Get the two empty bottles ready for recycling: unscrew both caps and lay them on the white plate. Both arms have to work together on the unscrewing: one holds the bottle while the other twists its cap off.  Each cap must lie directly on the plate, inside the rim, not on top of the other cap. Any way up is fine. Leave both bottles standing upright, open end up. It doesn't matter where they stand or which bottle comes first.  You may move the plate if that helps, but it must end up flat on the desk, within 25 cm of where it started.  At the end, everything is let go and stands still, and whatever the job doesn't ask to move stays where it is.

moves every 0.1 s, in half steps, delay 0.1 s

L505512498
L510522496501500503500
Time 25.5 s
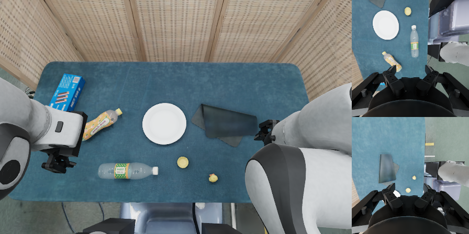C569 R557633272499600500495500400085e551550153 L432634277500600499495499400085e427549159

L524548490501498507500
L535574484500496511500
L533570483499496508500
L536580481499496508500
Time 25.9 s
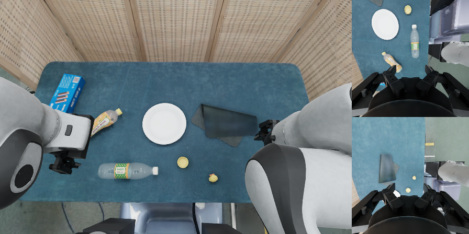C569 R557633272499600500495500400085e551550153 L434638277497600500494500400085e428549160

L540584482501494509500
L544590482501494509500
L550598480500494511500
L551602476497494512500
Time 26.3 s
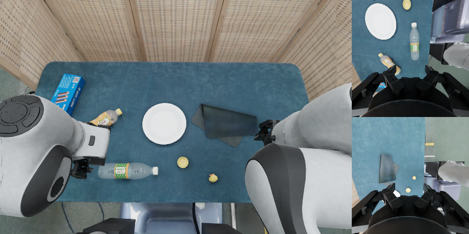C569 R557633272499600500495500400085e551550153 L438648275491600501495501400085e430549161

L551602478498494510500
L551602478498494510500
L551602478498494510500
L546596478498494510500
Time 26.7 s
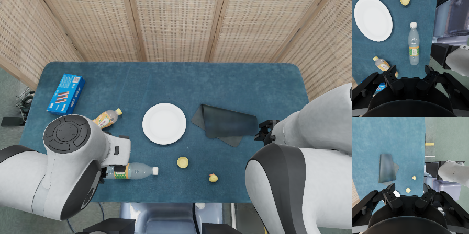C569 R557633272499600500495500400085e551550153 L445661272486599502497501400085e432546167

L536574482497494507500
L530564485497494507500
L522556488499496508500
L520552489499496508500
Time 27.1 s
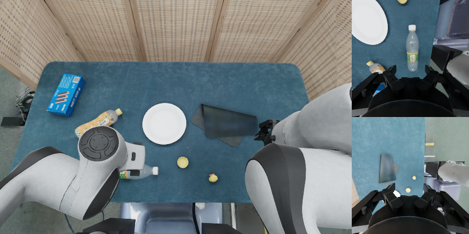C569 R557633272499600500495500400085e551550153 L451671270482598500499500400085e434544175

L515548489501498509500
L511542489500498506500
L506536492500498506500
L501532492500496506500
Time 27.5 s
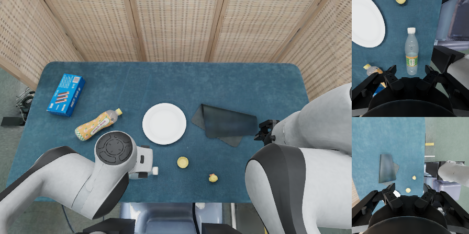C569 R557633272499600500495500400085e551550153 L454677269480598500499500400085e436543181

L500530494501496507500
L500530496501496507500
L502530494500498506500
L500528496
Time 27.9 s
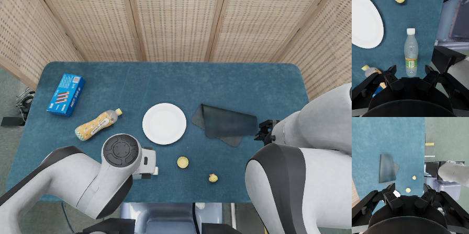C569 R557633272499600500495500400085e551550153 L455679268479598500500500400085e436543183

L497522497
L496518498
L496514500
L496512500
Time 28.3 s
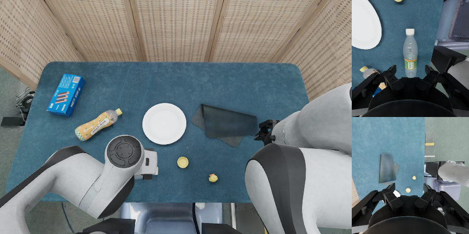C569 R557633272499600500495500400085e551550153 L456680268478598499500499400085e437542185

L496510500
L496510498
L498508499
L500504500
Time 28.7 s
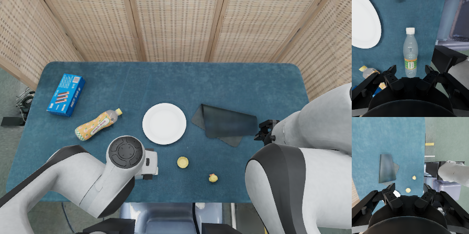C569 R557633272499600500495500400085e551550153 L455681268477597500500500400085e437542186

hold
hold
hold
hold
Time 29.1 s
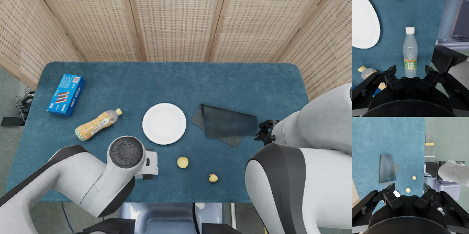C569 R557633272499600500495500400085e551550153 L455682268477597499501500400085e437542187

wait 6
L496508498
L492516499
L487538499
L484558498
L481584494
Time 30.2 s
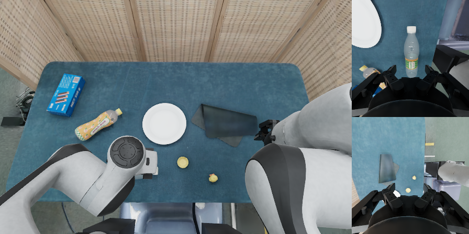C569 R557633272499600500495500400085e551550153 L454683269476597501500501400085e438542190

L480600490
L483604489495498496500
L488600486494496493500
L495586487492496492500
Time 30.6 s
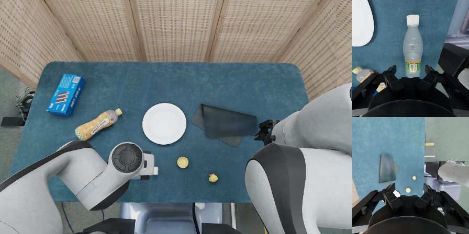C569 R557633272499600500495500400085e551550153 L450694269473596503499503400085e437542203

L499572493492496492500
L504554500496498494500
L505540504498498495500
L503528503
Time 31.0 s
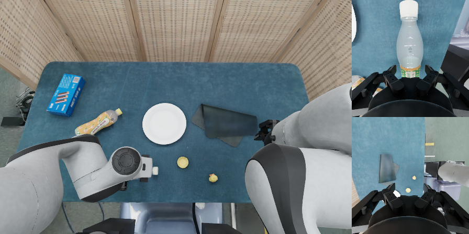C569 R557633272499600500495500400085e551550153 L448704268475597501500501400085e433545219

L501520503
L501512503
L502510501
L502508501499498497460
